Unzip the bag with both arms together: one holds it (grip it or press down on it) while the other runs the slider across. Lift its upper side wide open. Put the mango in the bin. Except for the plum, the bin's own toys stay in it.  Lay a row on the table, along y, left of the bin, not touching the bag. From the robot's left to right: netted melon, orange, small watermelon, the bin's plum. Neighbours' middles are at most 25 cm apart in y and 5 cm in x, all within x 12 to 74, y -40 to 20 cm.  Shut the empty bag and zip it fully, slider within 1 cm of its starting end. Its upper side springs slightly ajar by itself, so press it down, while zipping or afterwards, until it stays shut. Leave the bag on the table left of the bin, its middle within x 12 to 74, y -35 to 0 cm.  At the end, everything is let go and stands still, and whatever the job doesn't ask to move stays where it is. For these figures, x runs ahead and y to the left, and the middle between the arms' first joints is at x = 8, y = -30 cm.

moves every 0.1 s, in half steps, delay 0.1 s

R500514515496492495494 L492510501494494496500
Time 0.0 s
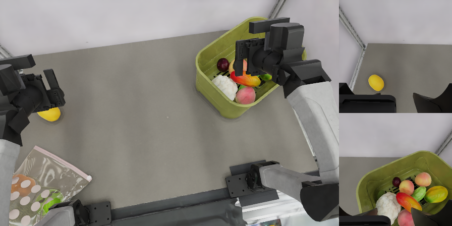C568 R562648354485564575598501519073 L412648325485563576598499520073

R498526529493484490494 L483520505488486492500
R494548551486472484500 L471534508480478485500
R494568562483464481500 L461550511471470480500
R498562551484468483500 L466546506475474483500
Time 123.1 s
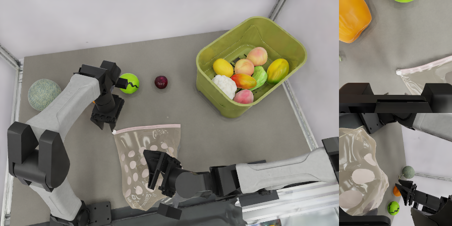C568 R487669284414543528459410515073 L447689311495600492599503483036

R523546497499500487500 L574474498513460494500
R521546497499500487500 L569474507512464493500
R521546497498500486500 L559474515512470493500
R521546497498500486500 L554474522514474492500
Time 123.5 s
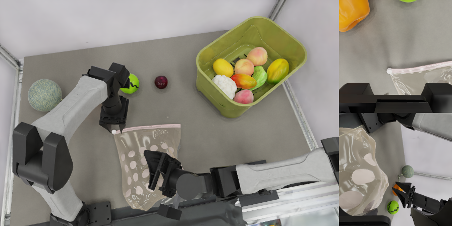C568 R487669284414543529460410514073 L455689310496600493600504501036

R521544497498500486500 L550474524512480493500
R521546497498500486500 L547478523510484493500
R519544498498500486500 L545482522508486494500
R519544498498498486500 L543482518508488494500
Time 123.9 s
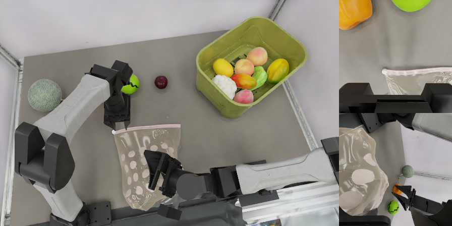C568 R487669284414543529460410514073 L459688312497600495599503510036

R521544497498498486500 L542482516508488494500
R521544497498498486500 L540480515508490494500
R521544497498498486500 L534480513507494495500
R519544498498498486500 L529482511507496495500
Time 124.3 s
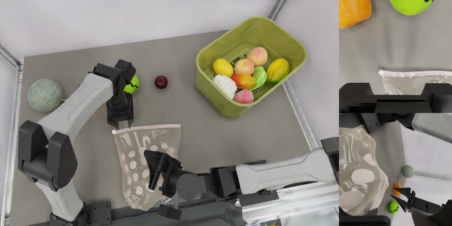C568 R487669284414543529460410514073 L461688313497600496599503514036

R519544498498498486500 L526482510507498495500
R521544497498498486500 L526480508507500495500
R521544497498500486500 L523480507507500495500
R521544497498500486500 L524480509507500495500
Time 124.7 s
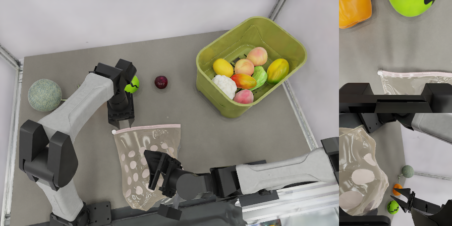C568 R487669284414543529460410514073 L462688314497600496599503515036

R519544498498498486500 L520484506505500496500
R519544498498498486500 L512488503
R521544497498498486500 L504494500
R521544497498498486500
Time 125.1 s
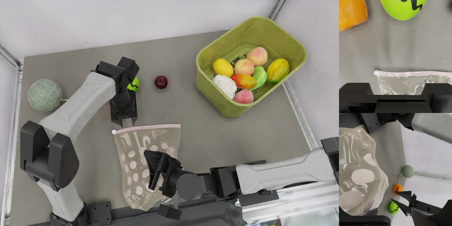C568 R487669284414543529460410514073 L464686315499600499599501515036

R519544498498498486500
R519544498498498486500
R521544497498498486500 L477512508
R519544498498500486500 L455526518504502500500
R519544498498500486500 L435542520
R518544496498498486500 L414552518
R519544498498498486500 L408554514500504504500
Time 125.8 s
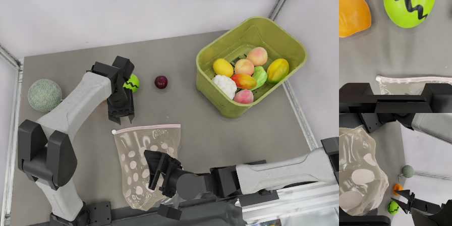C568 R487669284414543529460410515073 L460689318501600502599499516036

R519544498498498486500 L435542507499506503500
R519542498499500487500 L446552497495508504500
R519540498499500487500 L455560498498508505500
R519542498498500486500 L460558494495506504500
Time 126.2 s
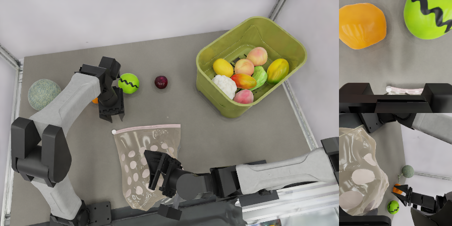C568 R487669284414543529460410514072 L452694322501600505599498516036

R518542496498498486500 L465560485493504505500
R516540497497498488500 L474558485495502504500
R516540497499498487500 L478554484493502505500
R519542498499500487500 L479542481492500506500
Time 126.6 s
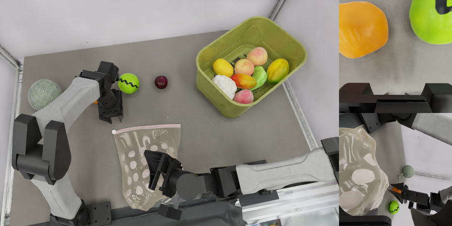C568 R487669284414543529460410514072 L450702323502600506599498514036

R519542498499500487500 L479530483493500505500
R519542498498500486500 L480522478493500505500
R519542498498498486500 L483520472491500504500
R516540497499498487500 L482518475491500504500
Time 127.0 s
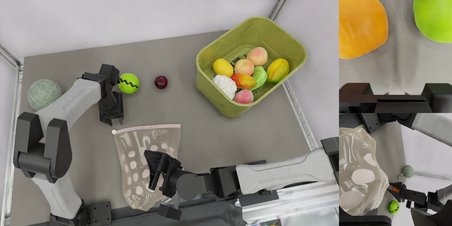C568 R487669284414543529460410514072 L450703322501600505599498514036

R516540497499498487500 L483516472493500503500
R519540498499500487500 L484516468491500504500
R519542498499500487500 L485516467491500504500
R519542498499498487500 L487510471493500503500
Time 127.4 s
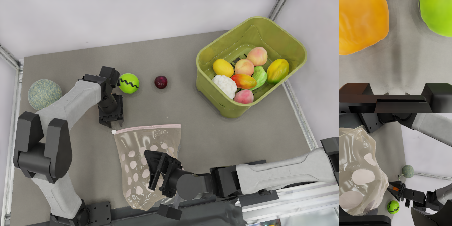C568 R487669284414543529460410514072 L449705320501600503599499514036

R519542498498498486500 L489508470492500501500
R518542496498498486500 L490506472492500501500
R516540497499500487500 L490506476
R517540499499500487500 L491504480
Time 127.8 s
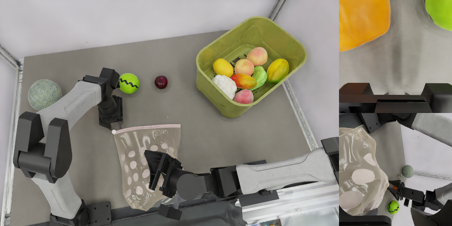C568 R487669284414543529460410514072 L449705318500600501599500514036

R517540499499500487500 L491506480
R516542497498498486500 L489504481
R516542497498498486500 L490504483
R516540497499498487500 L493502488
R517540499499500487500 L496498495
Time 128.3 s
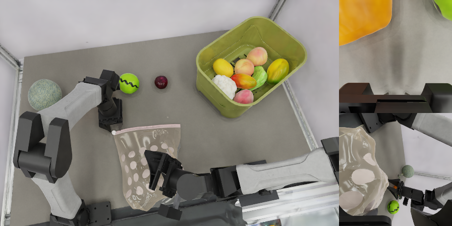C568 R488669284414543529460410514072 L448706316500600498599500514036

R517540499499500487500 L497496497
R517540499499500487500 L497496499
R516542497498498486500 L498496501
R516542497498498486500 L498496501
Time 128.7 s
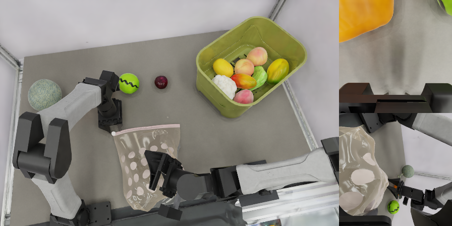C568 R488669284414543529460410514072 L448706316500600498599500514036

R516540497499498487500 L498496501
R515538500499500487500
R517540499499500487500
R517540499499500487500
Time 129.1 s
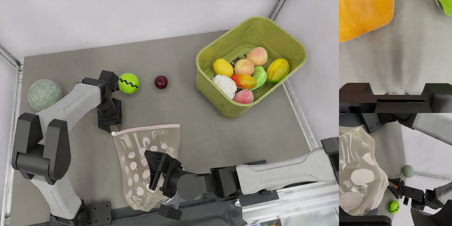C568 R488669284414543529460410514072 L448706316500600499599500514036

R516540497499498487500 L499502503500500500464
R516542497498498486500 L499502503500500500464
R516542497498498486500 L501502502500500500479
R517540499499500487500 L501500502500500500488
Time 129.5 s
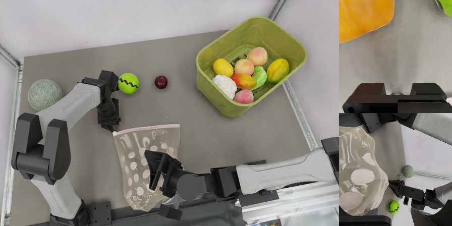C568 R488669284414543529460410514072 L448706316500600499599500514012

R515538500499500487500 L501500502500500500488
R517540499499500487500 L501500502500500500488
R516540497499498487500
R516540497499498487500
R516542497498498486500
R517542499498498486500
R517540499499500487500
R515538500499500487500
R517540499499500487500
R516540497499498487500
R507540497499498487500 L491500500
R498542495498498486500 L482500499
R486542493498498486500 L471502498
R475538493499500487500 L463502495
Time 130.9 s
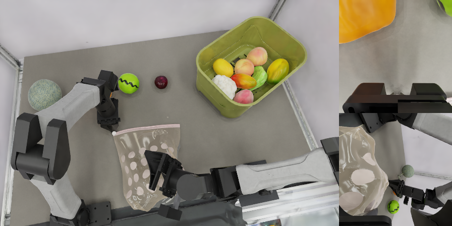C568 R487670284415543530460410514072 L447706316500600499599500513012

R476536491497498488500 L466500491
R480536489495496489500 L471500489
R487538486493494490500 L490500491
R491538484493492490500 L507500495
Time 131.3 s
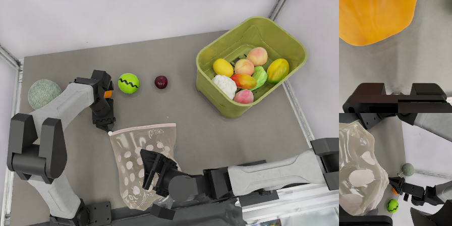C568 R484670285416543534459410513071 L443706316502600498599498515012

R493538484492492491500 L534500498
R493540484492490491500 L555500502
R493540484492490491500 L583500509
R495540483493490490500 L599500511
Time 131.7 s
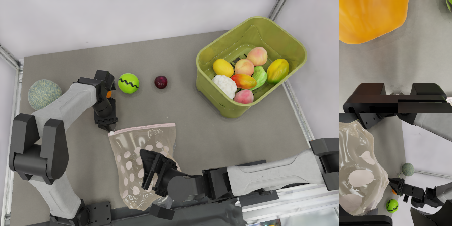C568 R484670285416543534459410514071 L447705316500600499599500515012

R495540485493492488500 L576504508
R495540485493492488500 L575504506
R495538485493492490500 L581504506
R495538485493492490500 L572504505
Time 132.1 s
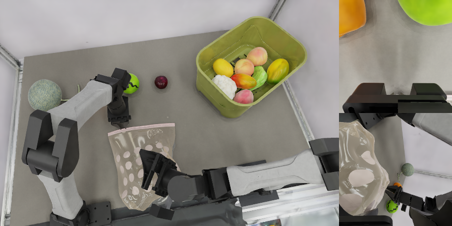C568 R484670285416543534459410514071 L458705318499600499599501514012

R495540485493492488500 L581504506
R495538485493492488500 L586504506
R495538485493492490500 L576504504
R495538485493492490500 L580504504
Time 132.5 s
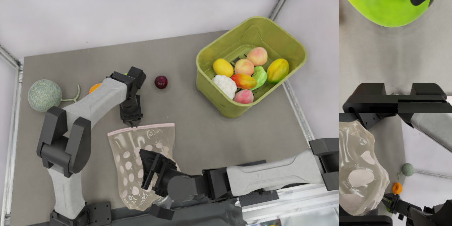C568 R484670285416543534459410514071 L470705320499600500599501514012

R495538485493492490500 L585502504
R495538485493492490500 L575502502
R495538485493492490500 L584502502
R495540485493492488500 L589502503
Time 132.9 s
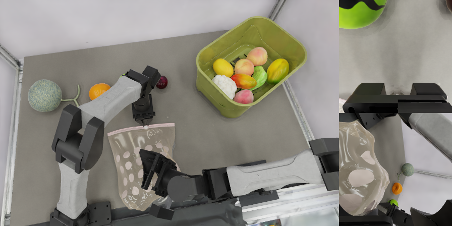C568 R484670285416543534459410514071 L479705322499600499599502514012

R496540486493492488500 L577504501
R496540486493492488500 L581502501
R496540486493492488500 L576502499
R496540486493492488500 L578502498
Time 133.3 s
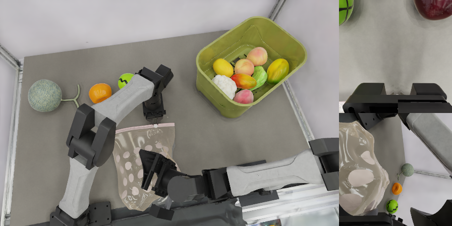C568 R484670285416543533459410514071 L489705324498600499599502514012

R496540486493492488500 L561502495
R498540486493492488500 L552502494
R498540486493492488500 L548502494
R499540487493492488500 L550504493
